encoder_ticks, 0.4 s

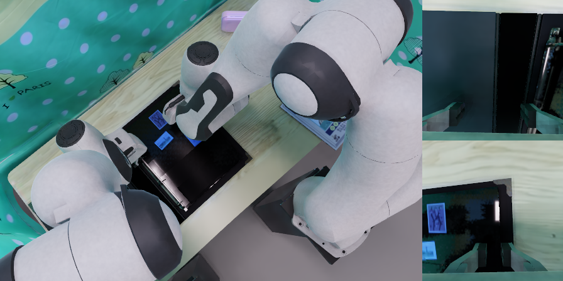R joints -12 26 20 -146 4 171 47, 427 -135 29, -2 16 -99, 1 -99 -16, 19. L joints -20 25 7 -141 -14 151 42, 403 140 22, -25 -1 -97, 5 -100 0, 75. Camera 146 31 1056, 16 -14 -98, -64 -77 0
1909,2347,2280,382,2093,3992,2582,19,1819,2335,2123,443,1888,3771,2521,75

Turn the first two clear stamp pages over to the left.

1769,2278,2421,459,2201,3648,2434,19,1813,2328,2123,442,1888,3765,2512,76
